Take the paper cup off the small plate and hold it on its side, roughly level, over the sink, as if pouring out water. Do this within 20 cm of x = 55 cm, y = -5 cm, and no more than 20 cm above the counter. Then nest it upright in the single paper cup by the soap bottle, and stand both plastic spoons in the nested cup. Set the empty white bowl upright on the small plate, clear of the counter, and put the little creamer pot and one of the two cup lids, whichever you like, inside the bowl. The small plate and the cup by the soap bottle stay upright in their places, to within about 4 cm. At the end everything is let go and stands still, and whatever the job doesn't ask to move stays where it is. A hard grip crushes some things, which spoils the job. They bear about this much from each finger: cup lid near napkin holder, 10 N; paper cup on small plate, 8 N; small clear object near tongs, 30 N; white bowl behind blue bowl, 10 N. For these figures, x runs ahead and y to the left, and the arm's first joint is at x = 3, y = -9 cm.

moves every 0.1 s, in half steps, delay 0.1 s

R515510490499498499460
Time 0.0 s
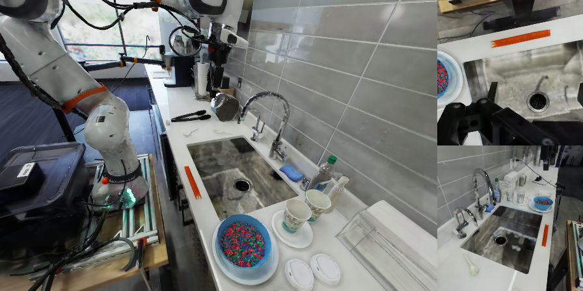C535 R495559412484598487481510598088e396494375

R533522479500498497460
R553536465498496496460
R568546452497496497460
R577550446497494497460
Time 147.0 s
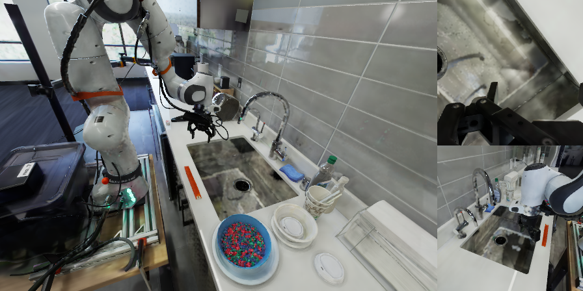C535 R482637455497600495405498530089e425493395

R448496572510492498500
R442498580511492500500
R451498569511494500500
R448500575511494500500
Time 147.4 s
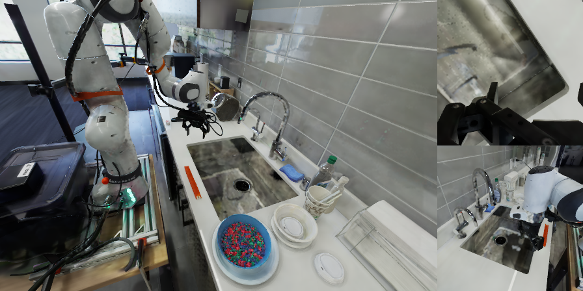C535 R476637462498600497403499525089e424493396

R445504578513494501500
R438506588513492501500
R448506575511494503500
R447506579513494504500
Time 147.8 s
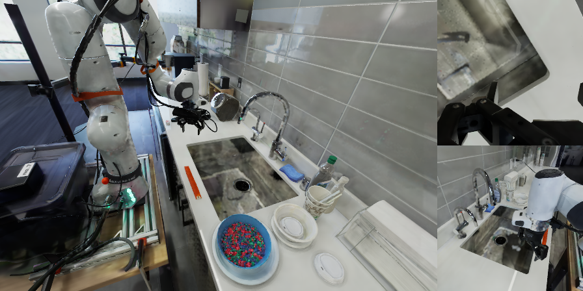C535 R467637472500600502402500520089e423493397

R445506583513494504500
R440506595516492504500
R448504583513494504500
R448504586513494504500
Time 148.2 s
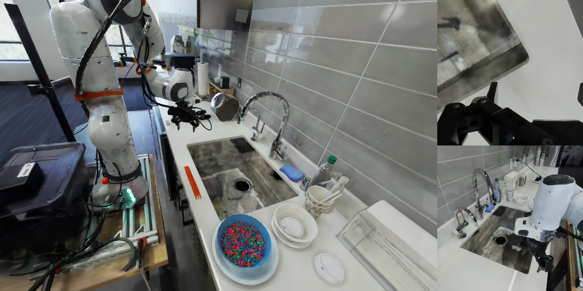C535 R460638479500600506401499516089e424493399

R448504589511492503500
R443506597514490503500
R451506586511492503500
R447506587513492504500
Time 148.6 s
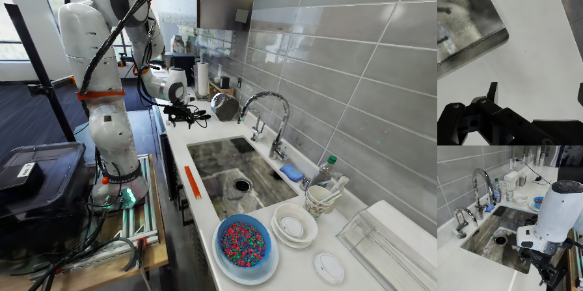C535 R451638490501599512401500511089e427495402

R444506590513492504500
R439506599513492504500
R450506585510494504500
R450508587510494504500
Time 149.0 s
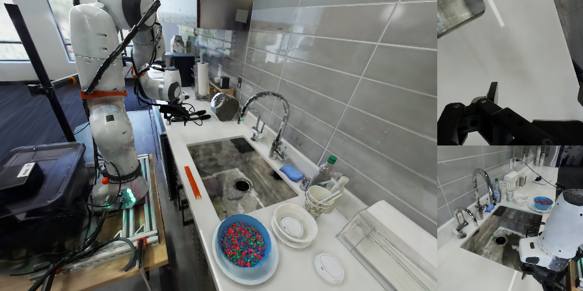C535 R444639498501599516400500506089e430496406

R451508589511492503500
R446508597513492504500
R454508583510494504500
R451510586510492504500
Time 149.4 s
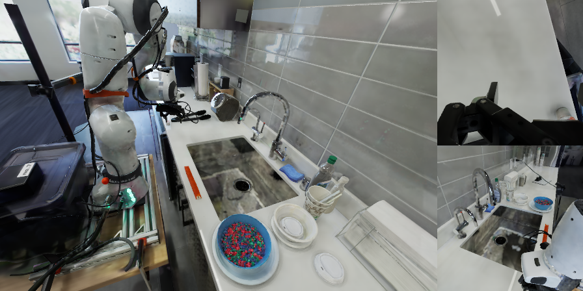C535 R435639508500598521400500501089e432499411

R450510590511492503500
R447510596513492501500
R452510585511494503500
R458510579509494503500
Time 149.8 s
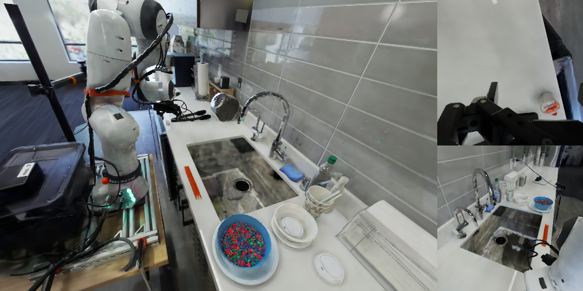C535 R428640516499597525400500497089e433501416

R466510570509494503500
R472508567507496501500
R476508560507496501500
R480508556507498501500
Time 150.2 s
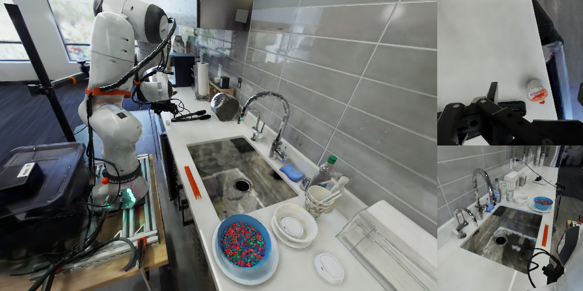C535 R423640523498596528400500493089e433503421

R483508550506498503500
R487508546
R487508543504498501500
R487506543
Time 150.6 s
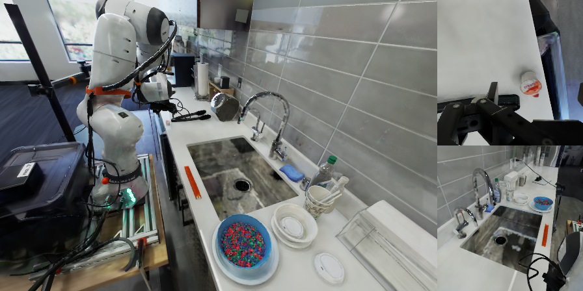C535 R420641527498595530400500492089e433505423

R487506543506498500500
R490506537
R494506533
R498506528
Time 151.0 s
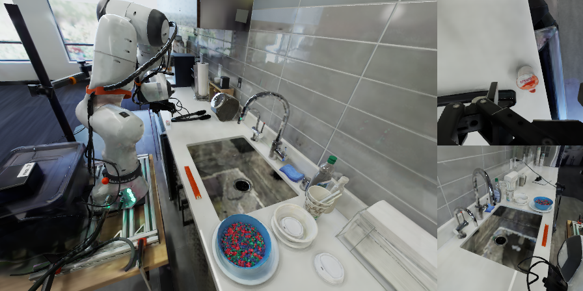C535 R418641529498595531400501490089e433506425

R501504525
R501504525
R501504525
R499504521
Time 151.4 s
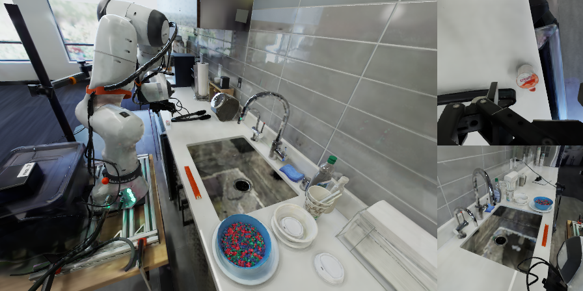C535 R418641530498595532400501491089e433506426

R499504516
R497504509
hold
hold
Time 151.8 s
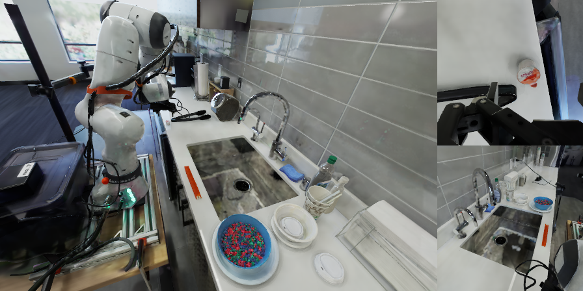C535 R418642532497595532400500491089e433508427

R500496497
R503496497
R503496497
R503496497
R503496497
R503496497
R503496497
R503496497
R501496496
R501496496
R501496496
R501498496
R501500496
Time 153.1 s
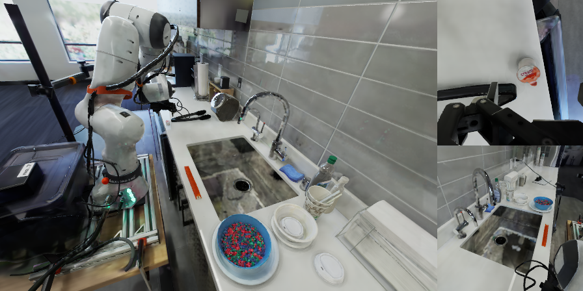C535 R418642533497594533400500491089e433508427

R500502494
R500502494
R500502494
R501502496
hold
